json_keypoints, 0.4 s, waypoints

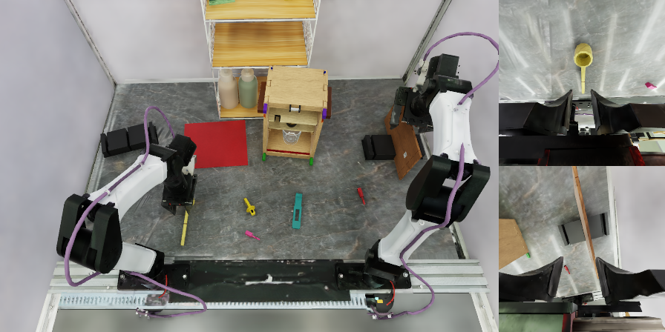R 385 -419 182, 46 -11 -88, -23 -97 0, 70. L 180 233 66, 5 1 -100, -7 -100 -1, 36. Camera -189 12 955, 50 2 -87, 0 -100 -3
{"right": {"points": [329.6, -405.5, 288.0, 395.4, -375.6, 182.3, 374.5, -462.9, 182.6]}, "left": {"points": [173.2, 231.6, 186.0, 177.7, 204.9, 65.8, 181.7, 260.8, 66.6]}}

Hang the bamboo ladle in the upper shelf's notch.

{"right": {"points": [329.7, -404.9, 288.0, 395.7, -374.6, 182.3, 374.5, -462.5, 182.5]}, "left": {"points": [175.3, 230.4, 135.6, 181.5, 202.7, 15.7, 185.0, 258.7, 16.0]}}
